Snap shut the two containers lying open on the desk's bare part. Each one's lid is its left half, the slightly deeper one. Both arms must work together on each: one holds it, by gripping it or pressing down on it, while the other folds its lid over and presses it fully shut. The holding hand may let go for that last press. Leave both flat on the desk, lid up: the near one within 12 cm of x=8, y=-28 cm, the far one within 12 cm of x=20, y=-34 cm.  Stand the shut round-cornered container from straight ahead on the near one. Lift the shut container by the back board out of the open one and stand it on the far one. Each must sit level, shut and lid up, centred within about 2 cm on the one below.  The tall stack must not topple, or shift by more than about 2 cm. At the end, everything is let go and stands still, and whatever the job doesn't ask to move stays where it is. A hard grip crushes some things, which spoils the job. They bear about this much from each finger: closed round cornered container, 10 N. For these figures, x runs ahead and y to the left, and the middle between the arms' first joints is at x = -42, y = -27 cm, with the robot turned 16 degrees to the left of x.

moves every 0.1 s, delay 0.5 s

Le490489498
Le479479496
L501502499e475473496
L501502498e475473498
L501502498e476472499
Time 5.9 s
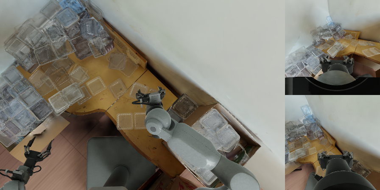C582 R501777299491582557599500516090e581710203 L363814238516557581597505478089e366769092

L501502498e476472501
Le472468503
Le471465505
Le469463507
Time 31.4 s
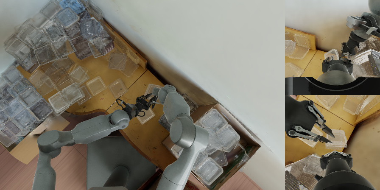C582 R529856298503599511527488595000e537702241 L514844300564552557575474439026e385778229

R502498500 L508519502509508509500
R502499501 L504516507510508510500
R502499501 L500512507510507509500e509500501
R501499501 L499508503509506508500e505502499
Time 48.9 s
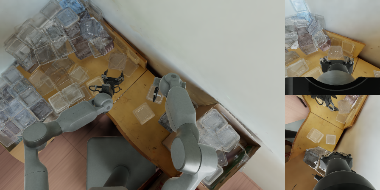C582 R529812300506599509527489596000e533673227 L453844339511561579599498488089e375760238

hold
hold
hold
L502500515500499499500
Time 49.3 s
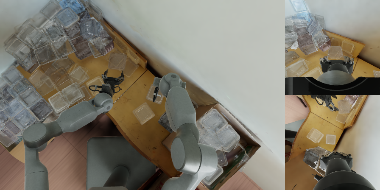C582 R529812300506599509527489596000e533673227 L453844339511561579599497488089e375761237

L504500530
L501499523
L498498525
L503500532
L502498524e520505501
L496502511e508508498
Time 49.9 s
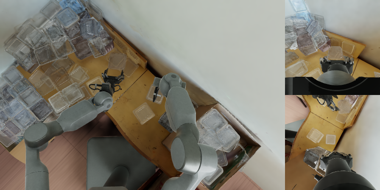C582 R529812300506599509527489596000e533673227 L455845344512561578599496488089e378761238

L498510502
L501508501
L502504501
L501504500
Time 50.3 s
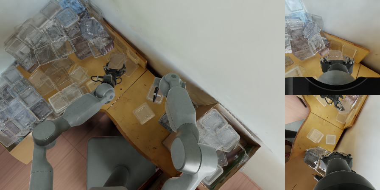C582 R529812300506599509527489596000e533673227 L455843354511560579599497488089e386761240

L502505499
L502506499
L502506499
L501505499
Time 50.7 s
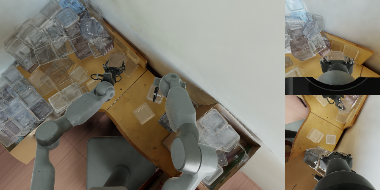C582 R529812300506599509527489596000e533673227 L454846355510561579599497490089e388763239

L501503500
L502502500500500500496
L502502499
L502501499500501500494
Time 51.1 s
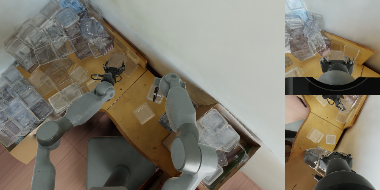C582 R529812300506599509527489596000e533673227 L454848355510561579599497490089e388763239

L501501499500501500494
L501493499500500500495
L501484499500500500495
L505471497500500499507e486496500
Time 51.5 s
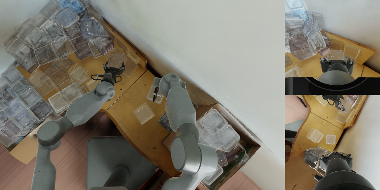C582 R529812300506599509527489596000e533673227 L454848355510561579599496490087e389764239

L507463494e483496499
L509475495
L506490498
hold
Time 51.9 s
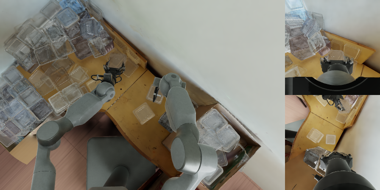C582 R529812300506599509527489596000e533673227 L454845354510561579599497489086e387763239

hold
hold
hold
L511498491501503500500
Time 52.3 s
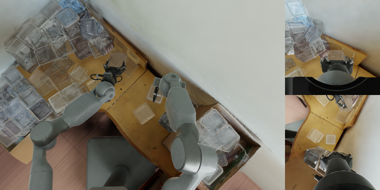C582 R529812300506599509527489596000e533673227 L457837352511561579599496489086e383762239

L523497481501506501500
L531499474500507500500
L519500483500505500500
L517500484501504500500
L521499480501505501500e499509496
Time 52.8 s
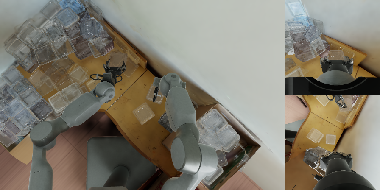C582 R529812300506599509527489596000e533673227 L457837352511560579599496488086e383762239

L531500473500508500500e502510495
L521500483500505499500
L519499485500504500500
L524499481500505501500
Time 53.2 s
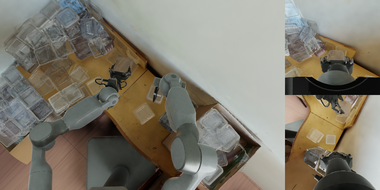C582 R529812300506599509527489596000e533673227 L465836344517560579598497481086e382763238

L533500474500507500500
L522500483500505500500
L520501484501505500500e504508496
L525501481501506500500e507510495
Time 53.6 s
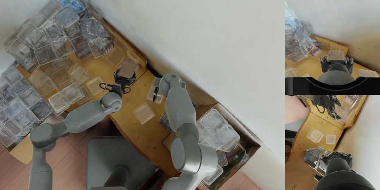C582 R529812300506599509527489596000e533673227 L474836337522559577597498474086e382765237

L533503474500507500500
L521499485500504500500
L520501485500504500500
L525503482500506500500
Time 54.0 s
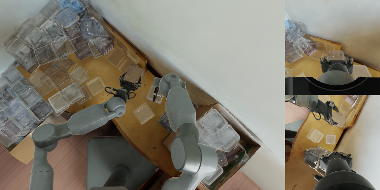C582 R529812300506599509527489596000e533673227 L483835330527558576594500467086e384766237

L534503475500508500500
L520501485500504500500e508509496
L520502485500504500500e509510495
L526503481500505500500
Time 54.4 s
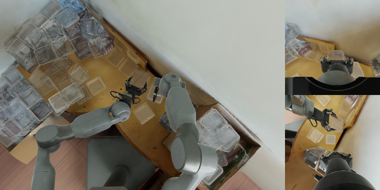C582 R529812300506599509527489596000e533673227 L491836323532558575592500461086e387769236

L531502478500507500500
L520502485500505500500
L514505490501503501500
L515507489501503501500
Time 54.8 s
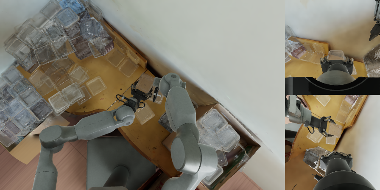C582 R529812300506599509527489596000e533673227 L503837315538558572588501453086e391771235

L515508488500503500500e509510494
L511507492e506510494
L509506494499502500500
L508503495
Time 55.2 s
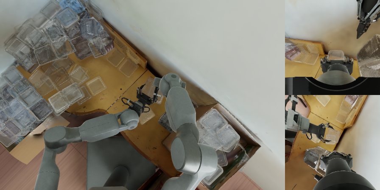C582 R529812300506599509527489596000e533673227 L510837310542558570585502448086e394772234

L505503497
L506502496
L504502497
L502504498
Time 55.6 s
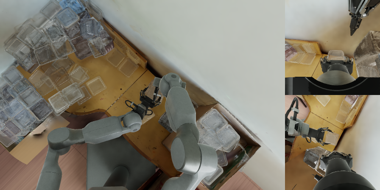C582 R529812300506599509527489596000e533673227 L515840306544558568583502445086e397774233

L501506500
L502507499
L502504499
L502502499e500505496
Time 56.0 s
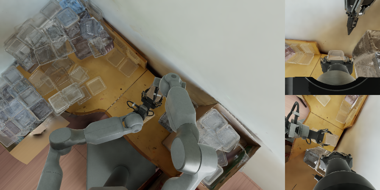C582 R529812300506599509527489596000e533673227 L516841305545558568583502444086e398775233

L502500499e499505497
L502501498
hold
hold
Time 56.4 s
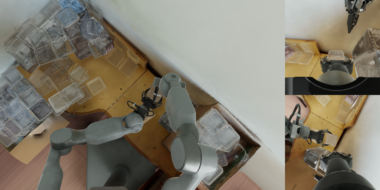C582 R529812300506599509527489596000e533673227 L516843305544558568583502444086e399775232

hold
hold
hold
hold
